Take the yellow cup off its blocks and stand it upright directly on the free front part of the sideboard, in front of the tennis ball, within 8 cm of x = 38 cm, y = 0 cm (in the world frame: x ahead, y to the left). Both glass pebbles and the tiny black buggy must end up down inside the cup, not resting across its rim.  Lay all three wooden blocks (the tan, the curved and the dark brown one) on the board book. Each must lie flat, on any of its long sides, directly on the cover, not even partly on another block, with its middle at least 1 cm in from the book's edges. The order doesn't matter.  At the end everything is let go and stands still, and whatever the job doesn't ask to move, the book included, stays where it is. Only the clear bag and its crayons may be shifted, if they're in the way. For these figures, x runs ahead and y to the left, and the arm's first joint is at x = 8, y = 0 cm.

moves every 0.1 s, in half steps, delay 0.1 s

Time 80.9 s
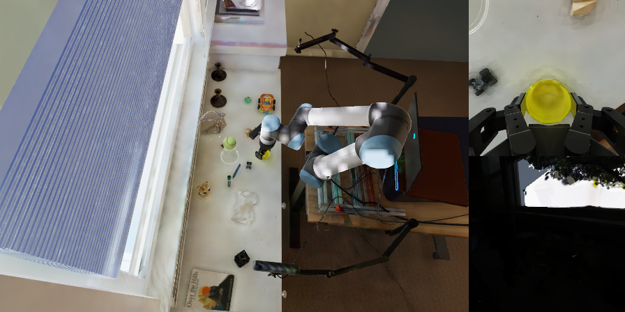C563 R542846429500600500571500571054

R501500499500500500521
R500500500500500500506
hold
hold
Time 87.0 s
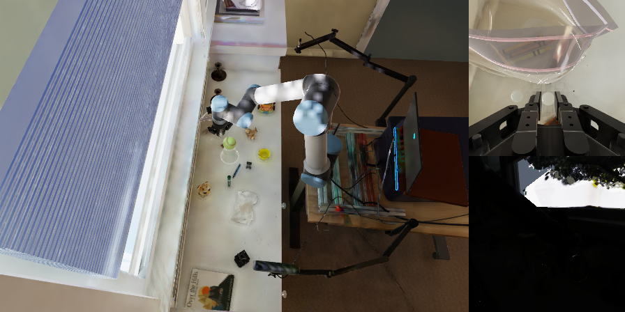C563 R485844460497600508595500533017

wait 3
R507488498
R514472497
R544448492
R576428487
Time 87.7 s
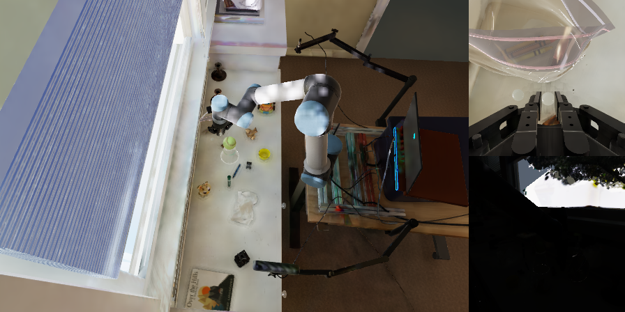C563 R485842460497600508594500533017

R617416476496500499490
R648408467494500497490
R672416449493500496490
R684426433493500496490
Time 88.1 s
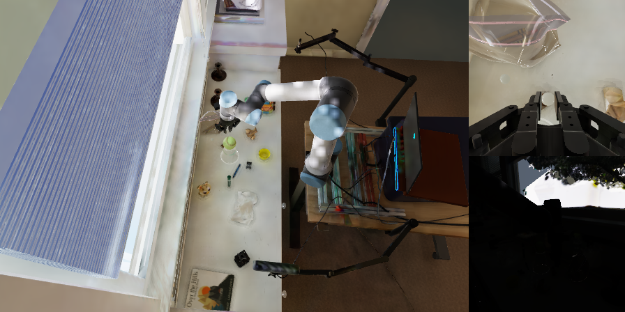C563 R497833457497600507594500533017

R688452411491500497490
R687474394491500497490
R677508385491502497490
R669536376491502497490
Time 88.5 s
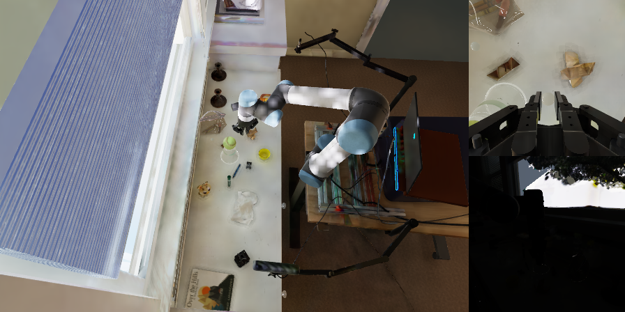C563 R521825446498600504594500533017

R642562390493502496490
R618578403494500497490
R582586429
R553586454
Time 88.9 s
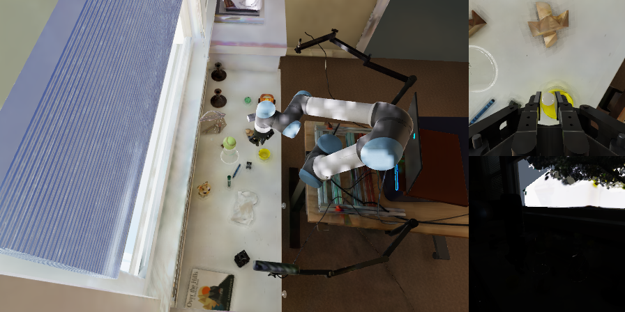C563 R536830434499600501595500532017

R531572474
R517558486
R510540493
R504526496
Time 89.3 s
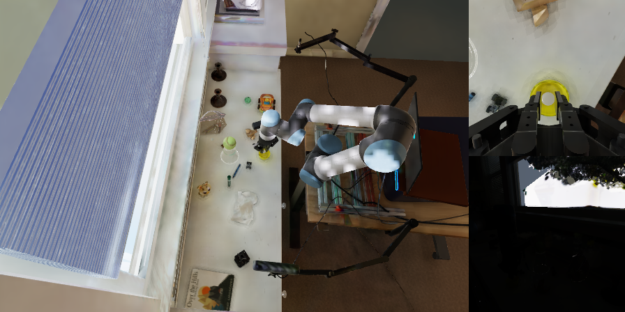C563 R541839430499600501594501533017

R503516497
R503510497
R503506497499500499514
R503506497499500499506
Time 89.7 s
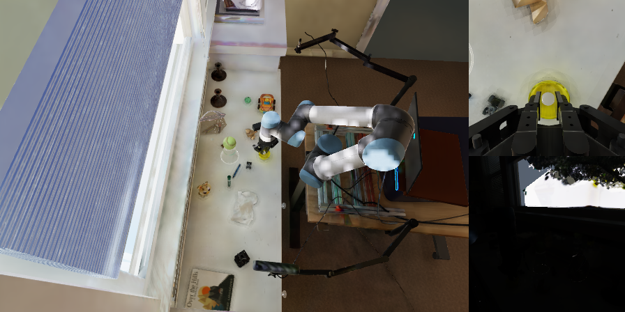C563 R541841430499600501594501533017

R501504499499500499506
R501504499499500499506
hold
hold
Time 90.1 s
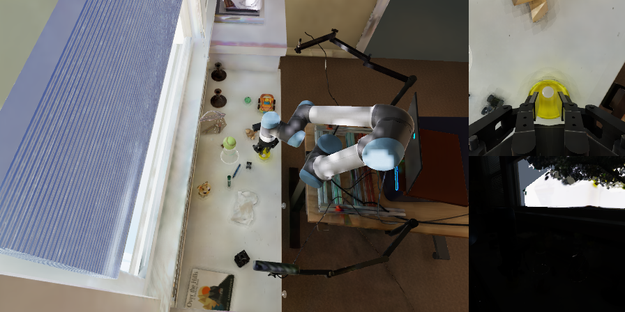C563 R541841430500600500594500533024

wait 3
R500482503
R500466503
R483446520
R465432536
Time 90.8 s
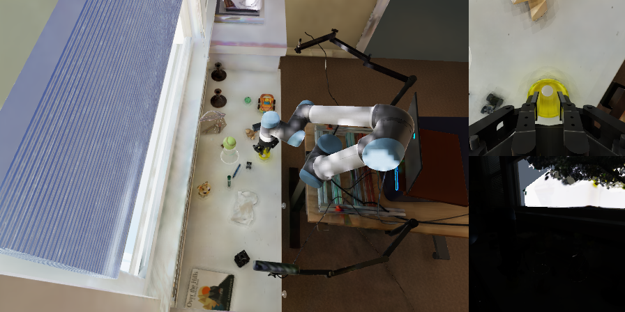C563 R541840430500600500594500533023

R433426569
R404426597
R378448621501502501511
R360472637501502501511
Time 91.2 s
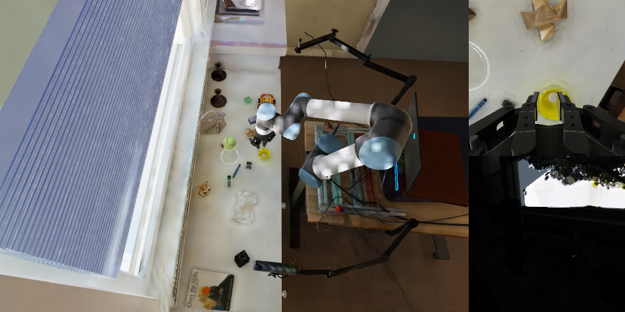C563 R535832436500600500594500533023

R343506637507484504511
R333532633516464507511
R325544607524440512500
R319546581530422518500
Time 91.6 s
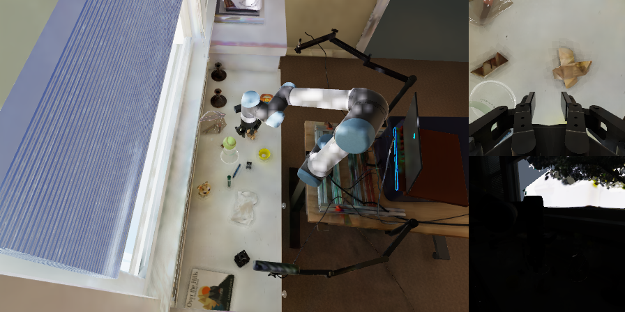C563 R515832454499600503591500541034

R314528540532410522500
R309510508532406525500
R323496482526422522500
R338486466520438519500
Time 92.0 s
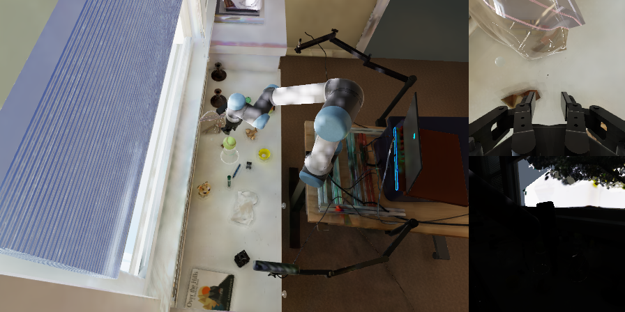C563 R493836458487598512571500571034

R371492467513460512500
R400498471509476508500
R433502480504488504500
R459502488503494503500
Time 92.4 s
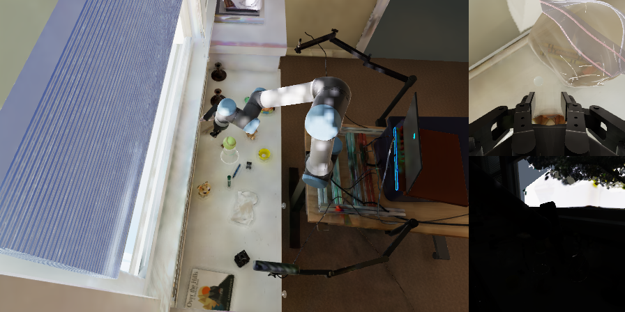C563 R480836455480597515559500581034

R474500495
R486498497
R492496500
R493496502
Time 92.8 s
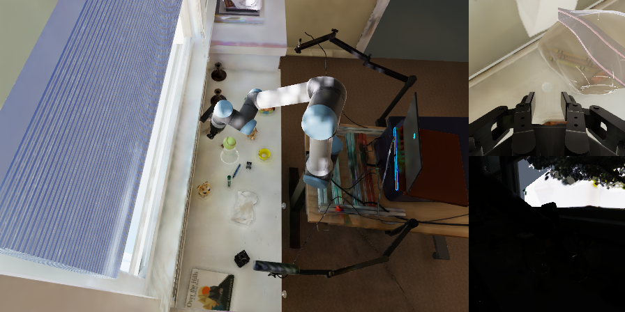C563 R476836454480597515557500582034

R496496501
R496498501
hold
hold
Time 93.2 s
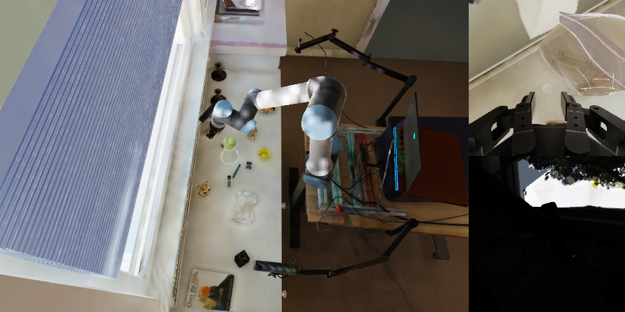C563 R476836454479597515557500582034

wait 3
R499522501
R496542504
R490566507
R487584510
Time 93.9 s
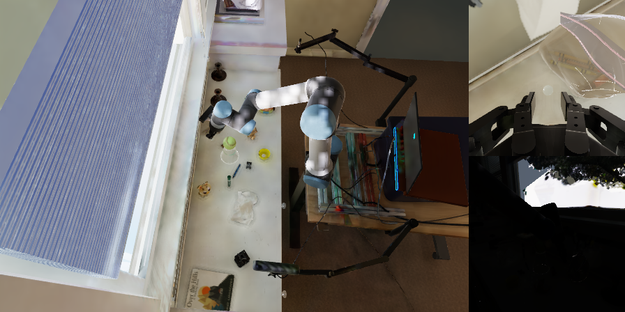C563 R475837454479597515557500582034

R487578510
R492568509
R496546507
R499530504
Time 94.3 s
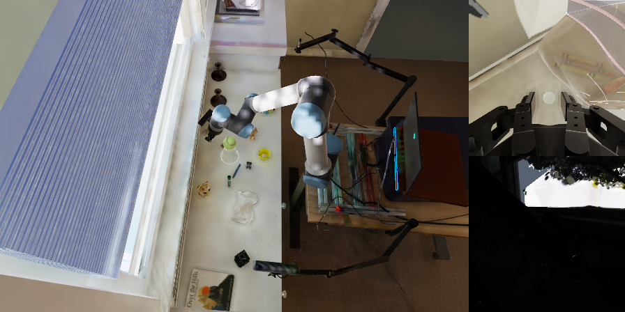C563 R473846455479596515557500582034

R503518503
R503510503
R504506501
R504504501
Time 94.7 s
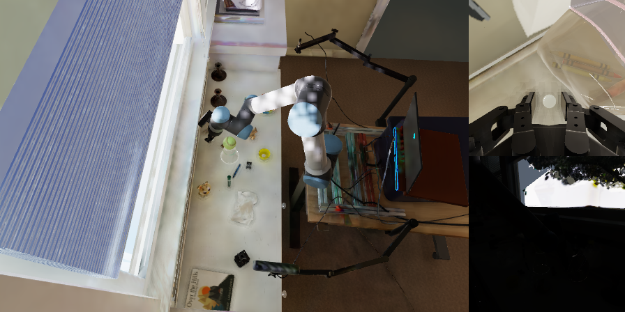C563 R473848455479596515557500582034

R504502501499500499466
R503500500500500500466
R504496499500500500466
R503492497
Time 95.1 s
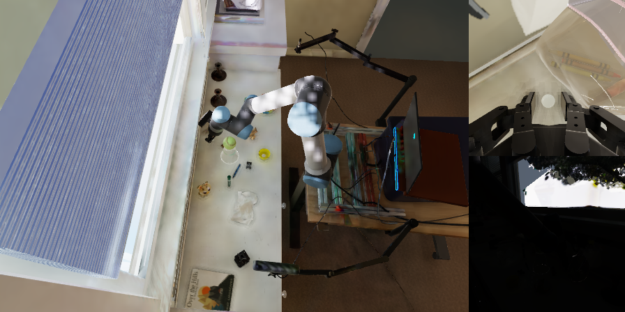C563 R473849456479597515557500582029

R504482496500500500477
R504474496500500500483
R504470496500500500483
R504468496500500500483
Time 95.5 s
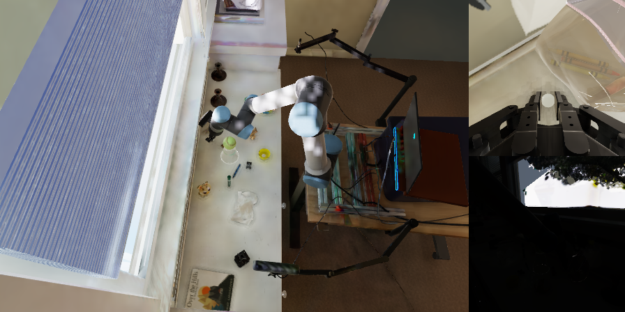C563 R474848455479597515557500582017

R503472497
R500478497
R499482499
R496486499
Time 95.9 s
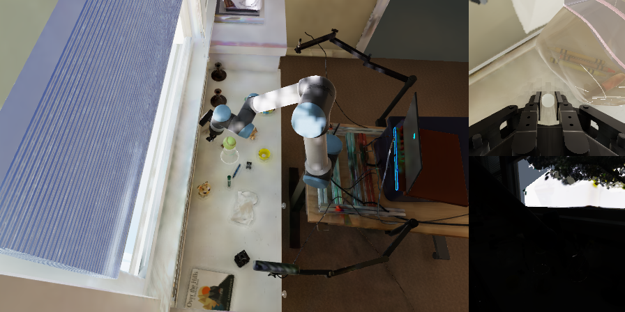C563 R475846455480597515557499582017

R494488500
R494490500
R496492499
R497494500
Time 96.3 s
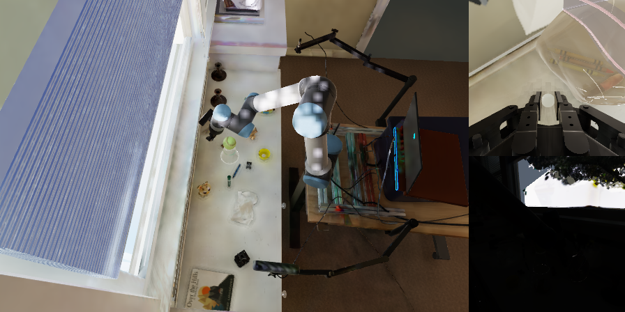C563 R474845455480597515557500582017

hold
hold
hold
hold
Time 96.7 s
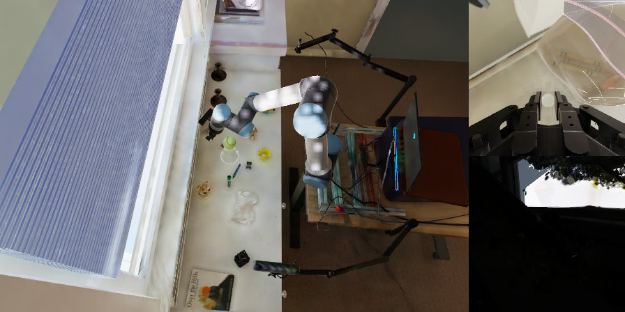C563 R474844455479597515557500582017

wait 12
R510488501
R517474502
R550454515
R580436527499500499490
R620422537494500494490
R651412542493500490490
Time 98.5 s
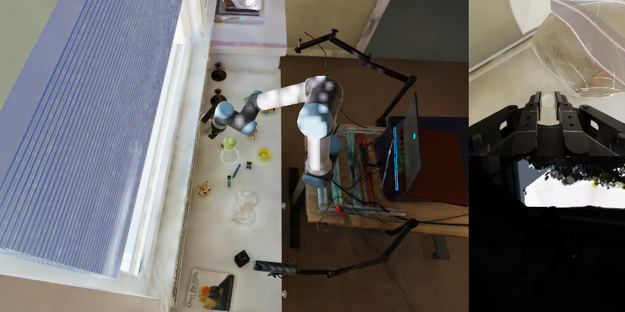C563 R479840456480597515557499582017

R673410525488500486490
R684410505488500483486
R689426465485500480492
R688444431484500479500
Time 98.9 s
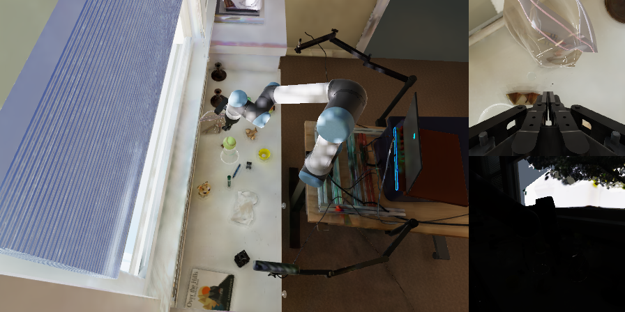C563 R498829460485598511557499582002

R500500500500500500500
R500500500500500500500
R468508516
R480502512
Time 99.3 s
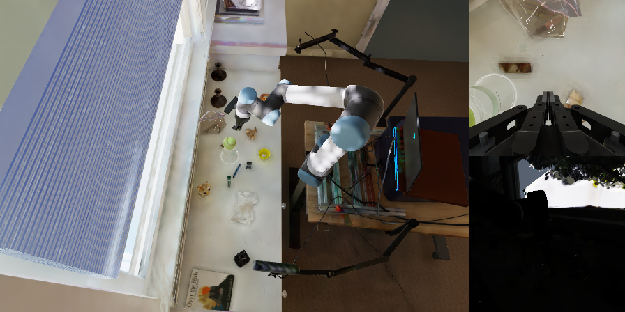C563 R508827457489599508557499582001

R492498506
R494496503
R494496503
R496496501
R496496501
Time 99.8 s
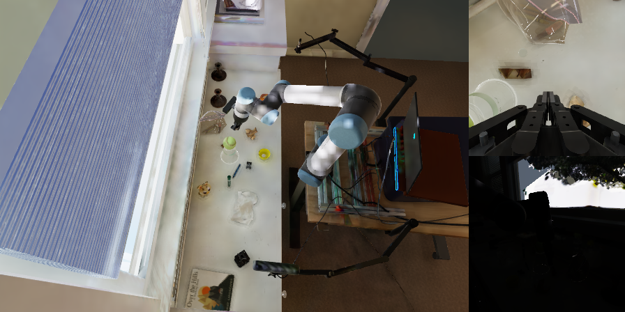C563 R507827458488599509557499582001

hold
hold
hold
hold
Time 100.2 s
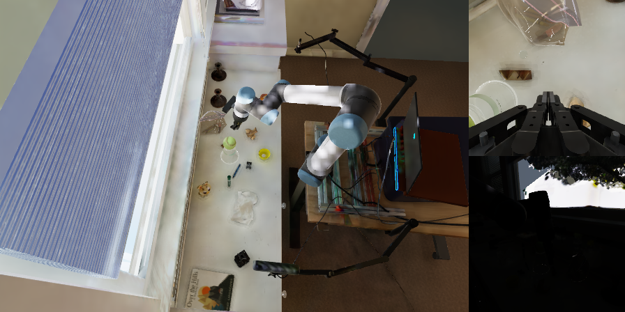C563 R506826458488599509557499582001

hold
R493500499499506499533
R483500500499512499533
R460510501494534494533
R438522501491556492533
